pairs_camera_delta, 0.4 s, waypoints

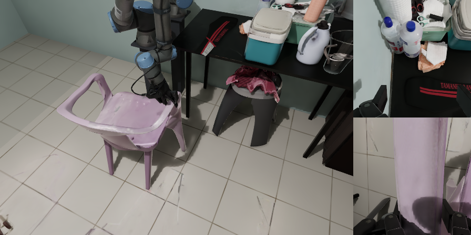R -25 -65 1273, 41 69 59, -85 6 52, 50. L 345 -979 1310, 49 70 52, -42 71 -57, 87. Camera 787, -3 -66 -75

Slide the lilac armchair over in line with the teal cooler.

R: position x=+137 y=+39 z=-55 rotation rx=+0.0 ry=+4.4 rz=+5.4 grip=-40
